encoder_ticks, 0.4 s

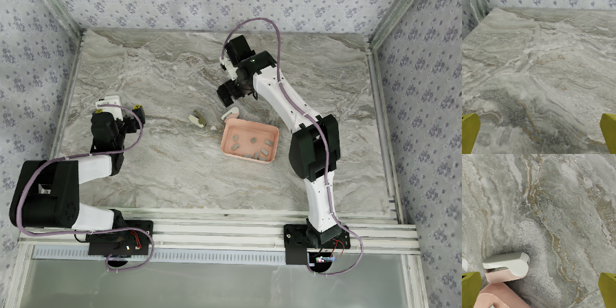R joints 29 127 115 -59 1 -5, 444 -55 107, 29 15 -95, 56 -83 4, 91. L joints -1 90 22 42 -7 -3, 384 332 72, 89 14 -43, 15 -99 -2, 93. Camera -31 -37 909, 31 0 -95, 3 -100 0
2380,3492,3358,1376,2056,1995,91,2038,3072,2303,2525,1967,2017,93

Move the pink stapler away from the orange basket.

2430,3657,3589,1141,2040,1953,88,2038,3072,2303,2525,1967,2017,93
